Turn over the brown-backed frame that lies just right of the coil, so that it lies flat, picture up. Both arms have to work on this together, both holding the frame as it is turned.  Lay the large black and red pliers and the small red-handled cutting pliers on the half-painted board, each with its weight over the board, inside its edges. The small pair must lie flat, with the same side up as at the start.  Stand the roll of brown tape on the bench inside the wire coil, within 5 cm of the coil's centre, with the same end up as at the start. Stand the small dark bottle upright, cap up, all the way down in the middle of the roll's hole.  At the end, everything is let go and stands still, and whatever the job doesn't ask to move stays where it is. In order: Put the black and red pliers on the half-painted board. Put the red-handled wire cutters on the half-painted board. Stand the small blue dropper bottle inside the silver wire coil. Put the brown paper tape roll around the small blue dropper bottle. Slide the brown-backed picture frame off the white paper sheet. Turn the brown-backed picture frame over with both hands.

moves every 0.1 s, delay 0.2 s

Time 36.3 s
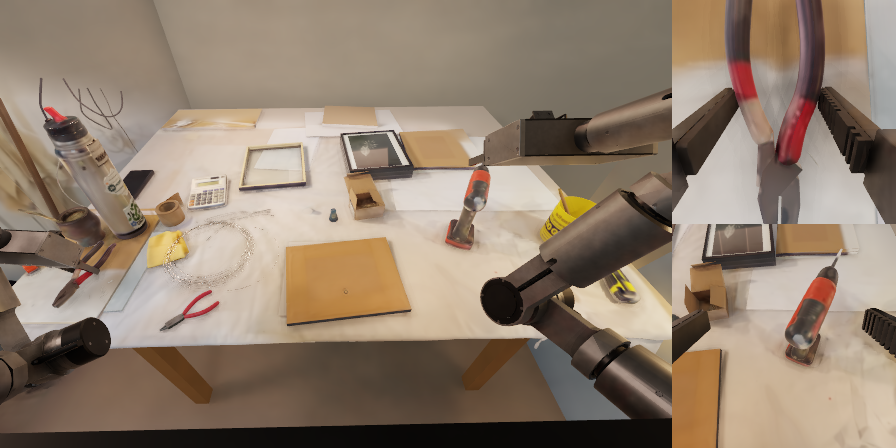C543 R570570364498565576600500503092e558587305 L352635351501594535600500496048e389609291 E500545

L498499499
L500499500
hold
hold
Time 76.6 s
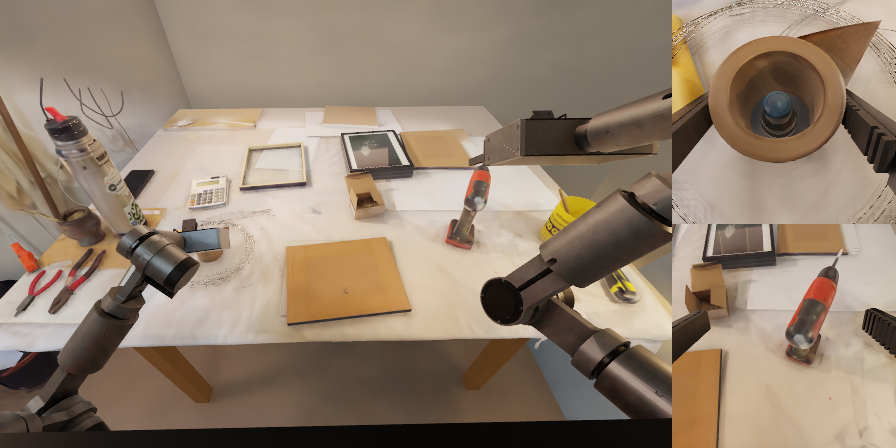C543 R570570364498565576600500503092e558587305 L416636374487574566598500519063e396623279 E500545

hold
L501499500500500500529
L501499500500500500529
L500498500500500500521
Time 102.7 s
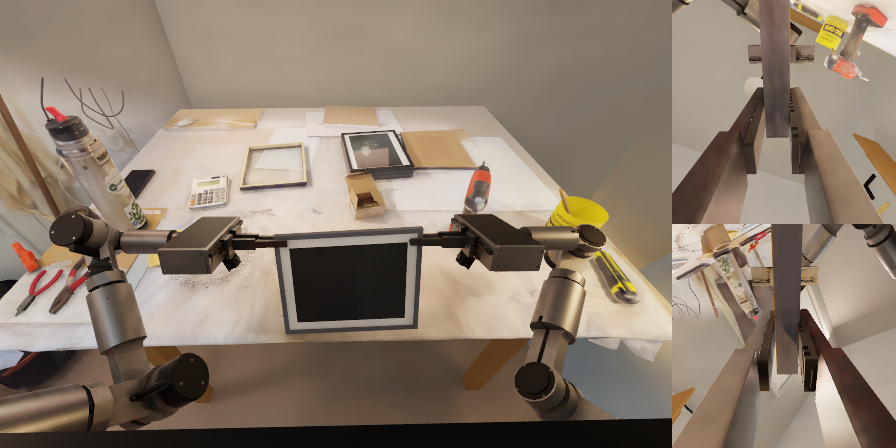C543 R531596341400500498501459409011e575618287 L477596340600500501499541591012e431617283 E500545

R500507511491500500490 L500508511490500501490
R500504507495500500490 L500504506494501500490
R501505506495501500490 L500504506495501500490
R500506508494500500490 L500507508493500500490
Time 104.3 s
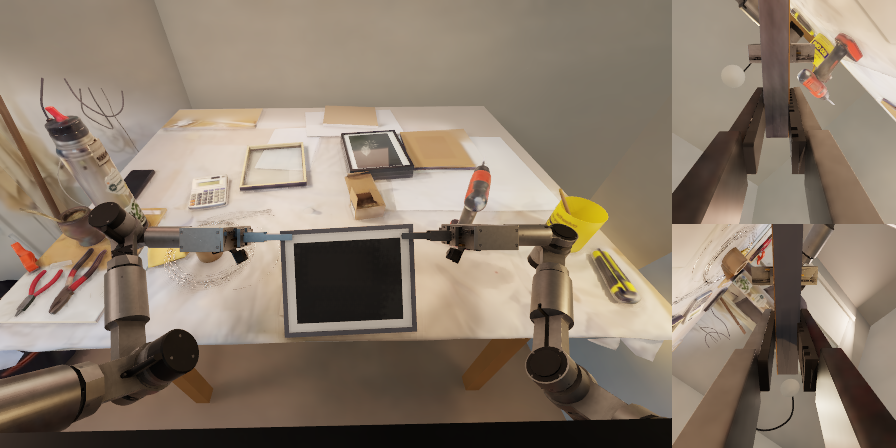C543 R531605353400500499501432427011e581616291 L476606352600500501499568573012e427612289 E500545

R500502502498500500490 L500502502e504493504
R500502503 L500502503498500500490e504493505
R500502503499500500490 L500501502
R500502502498500500490 L500501502498500500490
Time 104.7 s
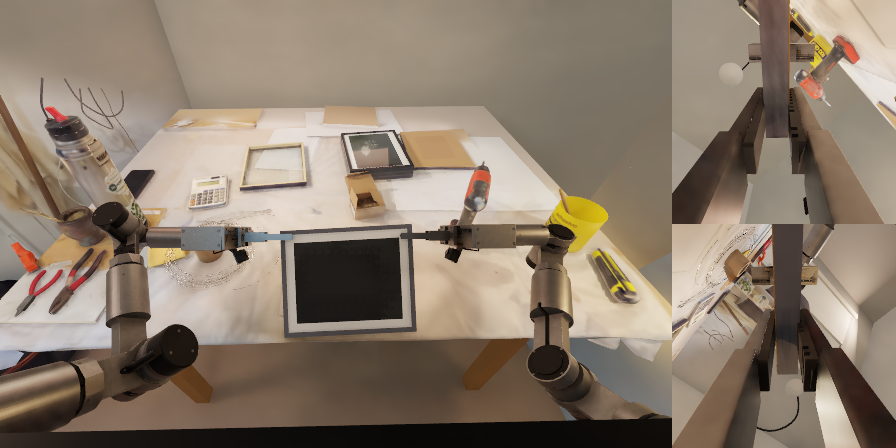C543 R531607354400500499501429429011e581615292 L476607353600500501499571571012e427611290 E500545

R500502502 L500502503
R500502503499500500490 L500502503498500500490
R501502503499500500490 L500502502
R500501502499500500490 L500502502499500500490
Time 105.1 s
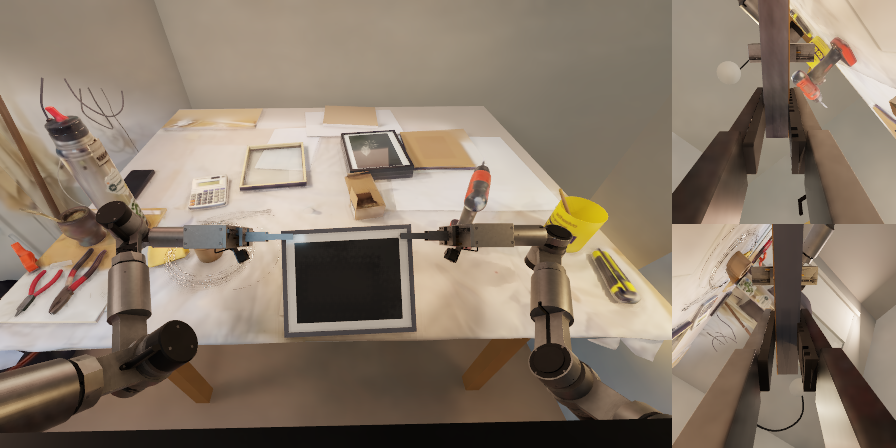C543 R531608355400500499501427431011e582615292 L476608354600500501499573569012e427610291 E500545

R500501502499500500490 L500502502498500500490e502494504
R500501502 Le504493504
hold
hold
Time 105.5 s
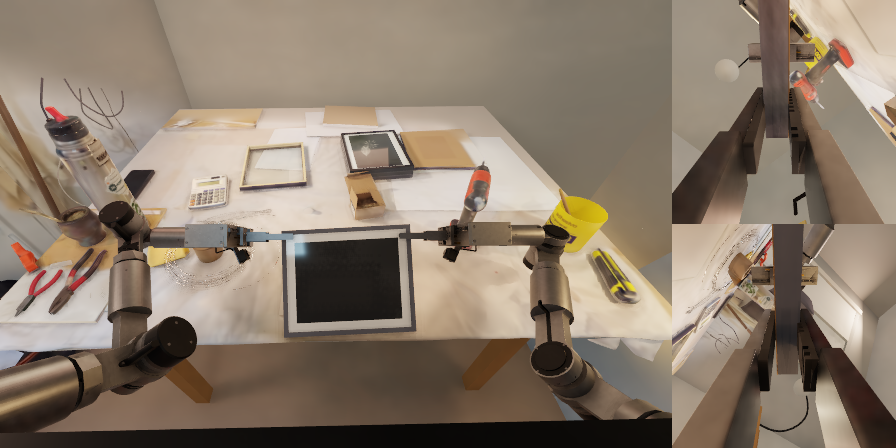C543 R530609356400500499501425433011e583615293 L476609355600500501499575567012e426610291 E500545

hold
hold
R500505500500502494540 L500505499503501508540
R501510499500504487540 L500510498505501515540
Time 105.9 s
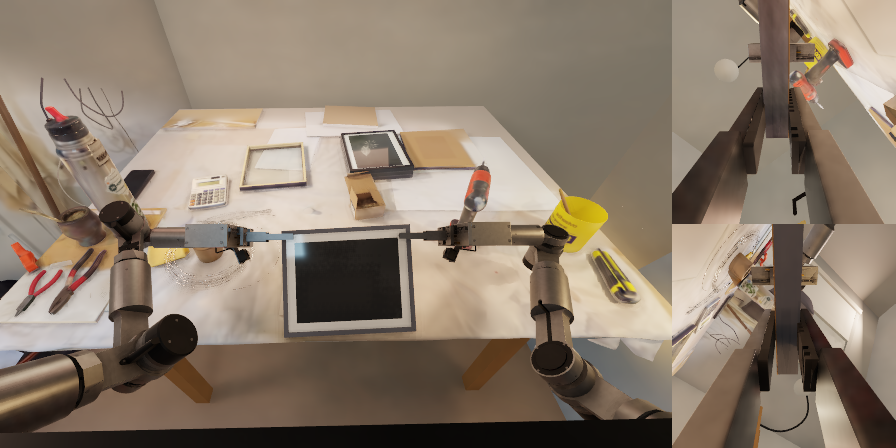C543 R530609356400500499501425434011e583615293 L476609355600500501499575566012e427609292 E500545

R499511500499504484540 L501512500504500517540
R496511501499503484540 L502513501504500517540
R496512502499502486535 L502514501503501515535
R496513503499502487521 L502514502503501514522e510491503
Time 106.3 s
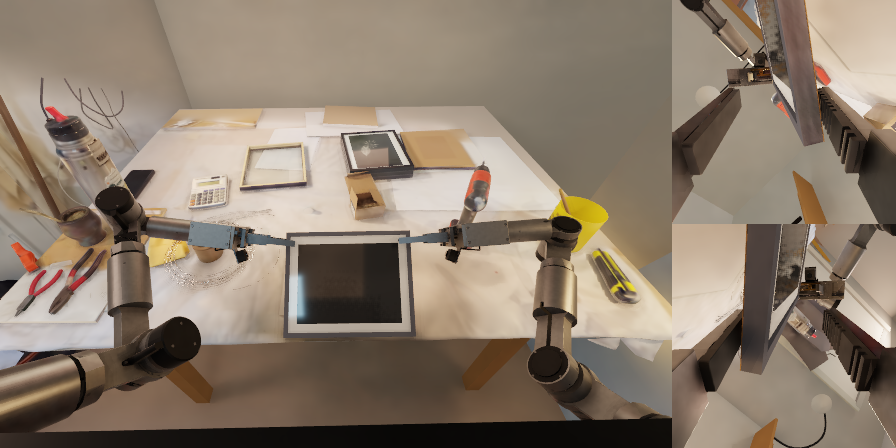C543 R531613356402518504484427433051e581616292 L476614354598521500485569571052e428608292 E500545

R497510503498502490508 L502511502502500511509e512491503
R498509503499502492500 L502509502502500509500
R499512504499502492500 L501512503502501509500
R499513504498502492500 L500513504502501509500
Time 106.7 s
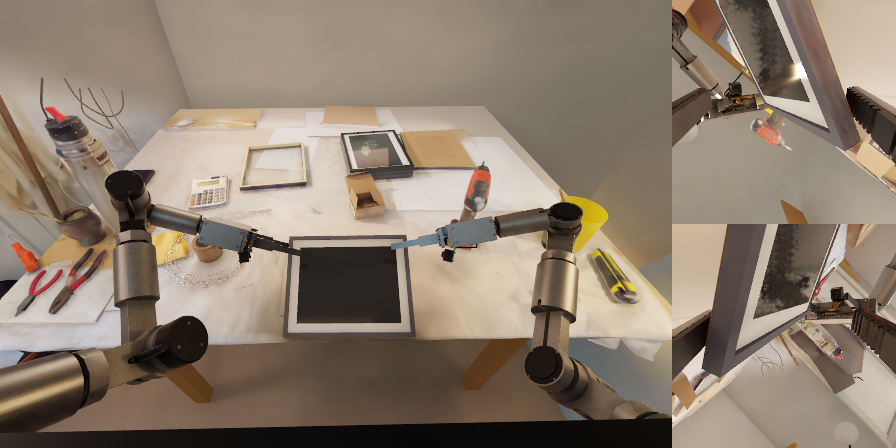C543 R529619357407535506470431434079e580615292 L477620355592539500473563573080e431606293 E500545

R498511504498502492500 L500512504501501508500
R499511503499502493500 L500512503501501507500
R499512503499501493500 L500513502502500507500e507496500
R499513503498501493500 L500514503502500507500e508496499
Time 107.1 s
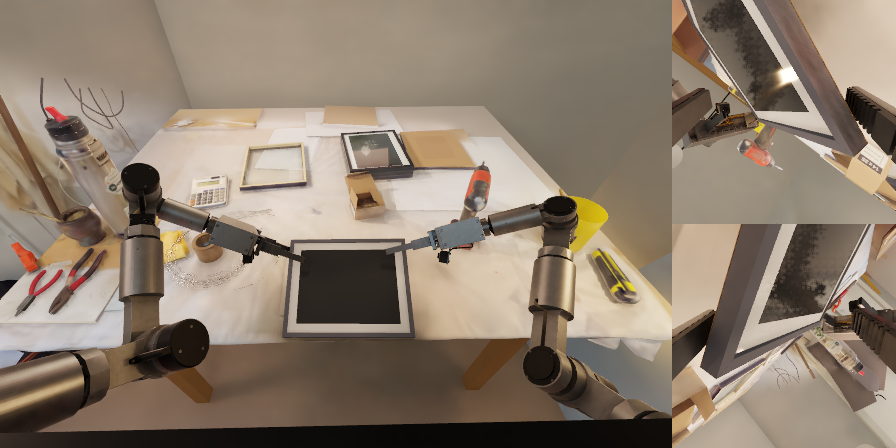C543 R529624359412546508460435436079e579615292 L478626356587550499468558575080e432606293 E500545

R499512503499502494500 L501512502501501506500
R500511502499501497500 L499511502501501503500
R500512501 L499512502502501501500
R500513501 L499513501
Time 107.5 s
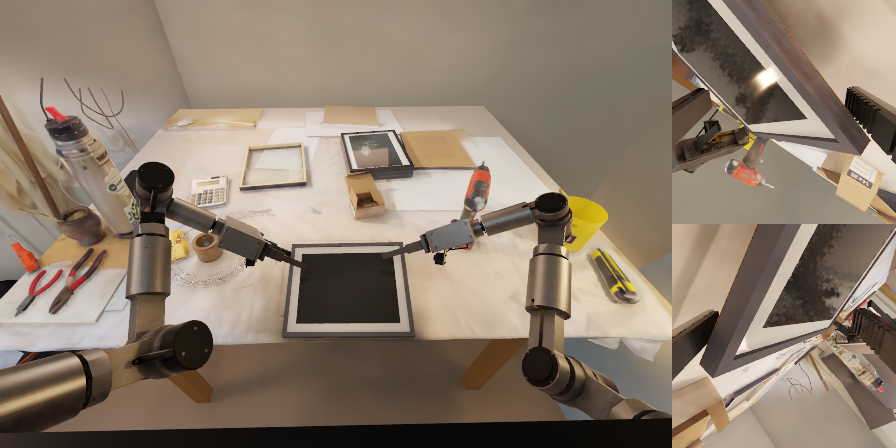C543 R528629360416554509454438436079e579616292 L477631357582557500463553577080e433605293 E500545

R500510501 L499510501501501500500
R506504501 L494504501
R511500501 L489501502
R513498501 L487500502
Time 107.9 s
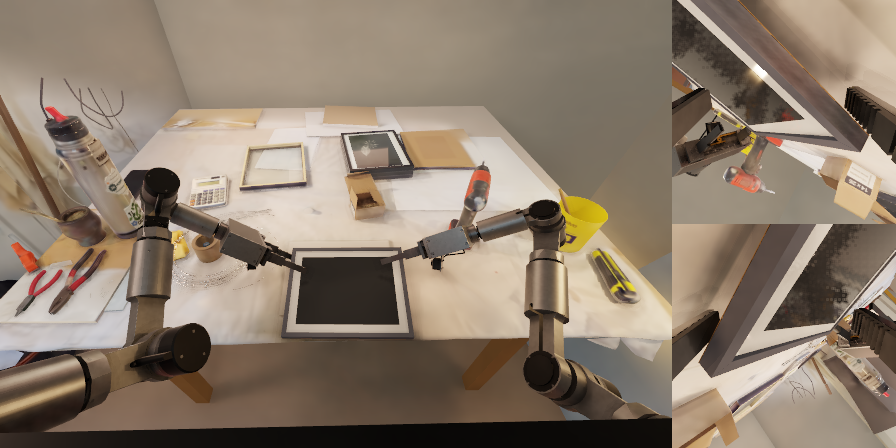C543 R529634360416554508454438437079e580617291 L477636358581558500464550579080e431606293 E500545

R513499501 L487499502
R513499501 L486499501
R513498500 L486498501
R513493499 L486493500
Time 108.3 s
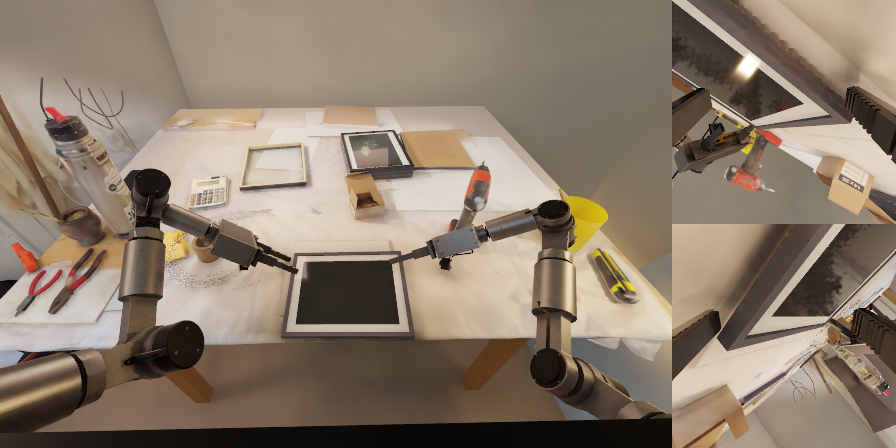C543 R534634361416554508454438437079e583616292 L472636358582557500465550579080e428607294 E500545

R513488498 L487488499
R511475493500505500500 L489475494500495500500
R508464489500509500500 L492464489500491500500
R504460481499512501500e474501492 L496460481500488500500
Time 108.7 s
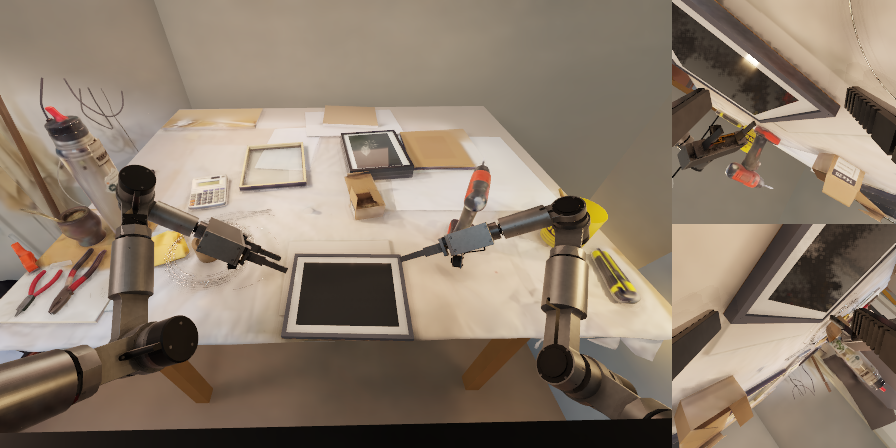C543 R539630360416554510453438437079e584616292 L466633357581558501463550578080e427606294 E500545

R502459475499515501500e464499491 L497459476500485500500
R500461467499518500500 L499462468500483500500e550486482
R499464462500519500500 L500464462500482500500e555479480
R498480477500510501500e474496492 L502478476499489499500
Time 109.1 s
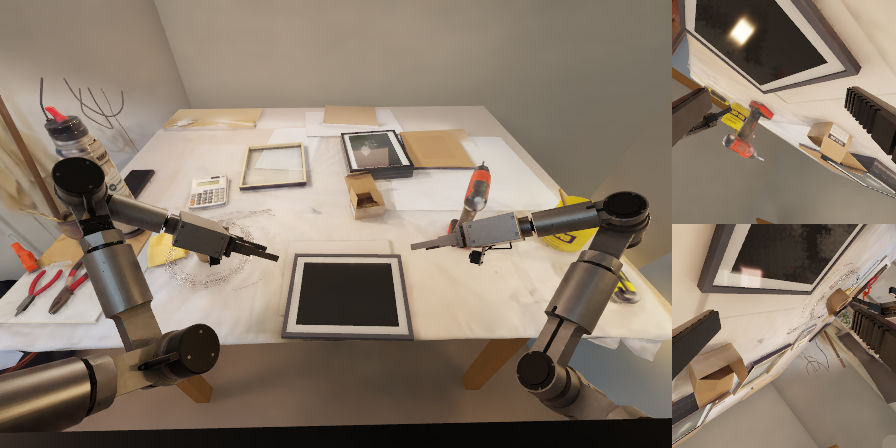C543 R542613351420554526442438447079e575616289 L464615349579558517449549570080e438605290 E500545

R499495494e486494499 L502493494499497499500
hold
hold
hold
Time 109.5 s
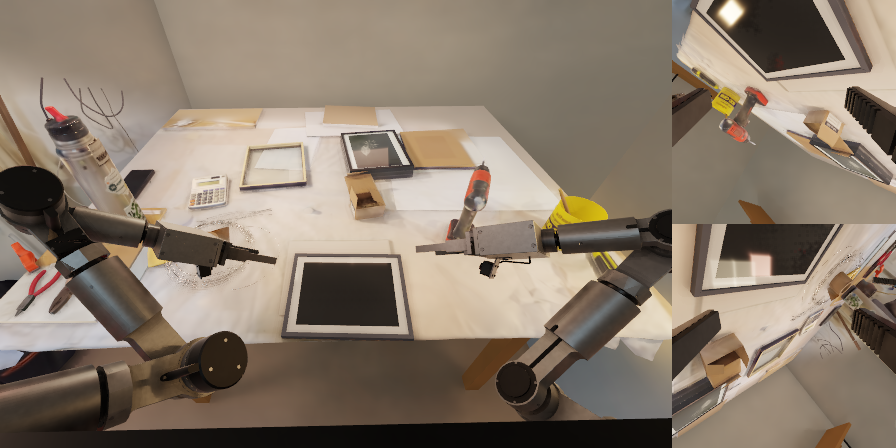C543 R542607344423554536436438455079e567616286 L464608341577558527441550563080e451601286 E500545

hold
hold
hold
hold
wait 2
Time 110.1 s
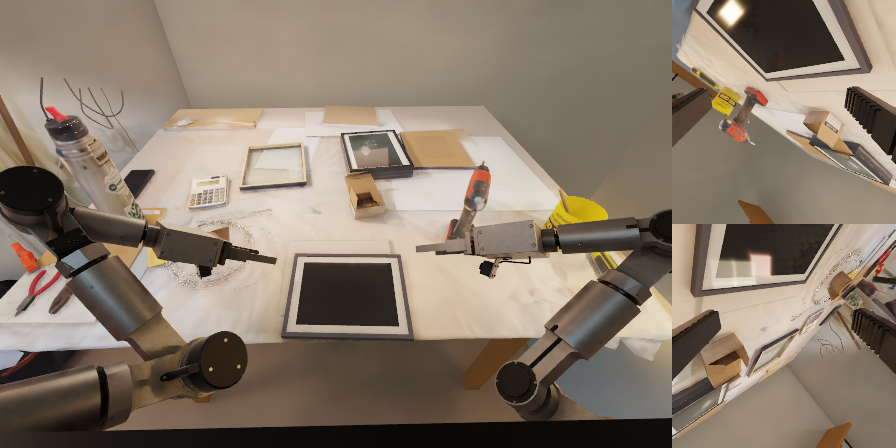C543 R542607344423554536436438455079e567616286 L464608341577558527440550563080e451601286 E500545

hold
hold
hold
hold
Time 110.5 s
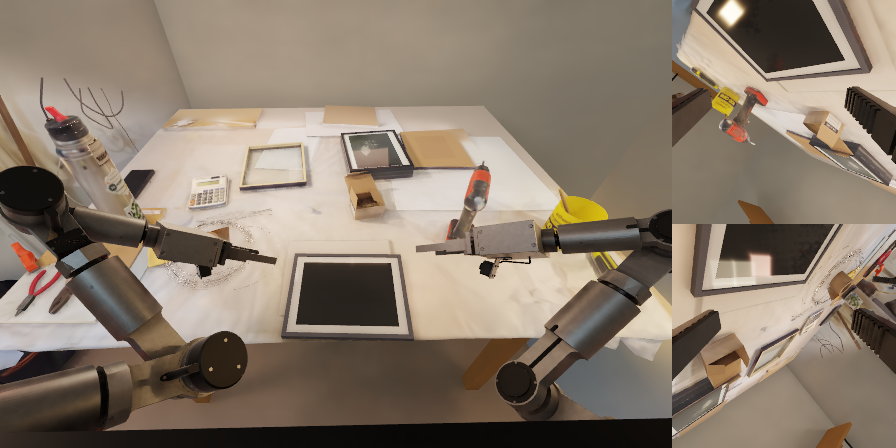C543 R542607344423554536436438455079e567616286 L464608341577558527440550563080e451601286 E500545

hold
hold
hold
hold
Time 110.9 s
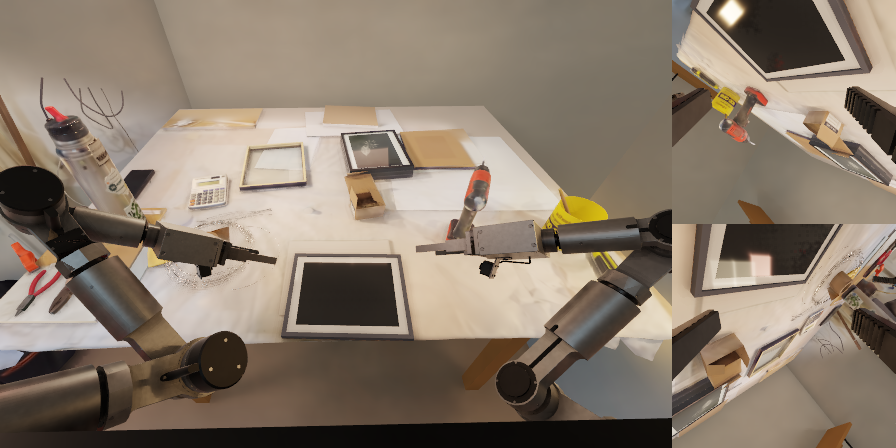C543 R542607344423554536436438455079e567616286 L464608341577558527440550563080e451601286 E500545

done
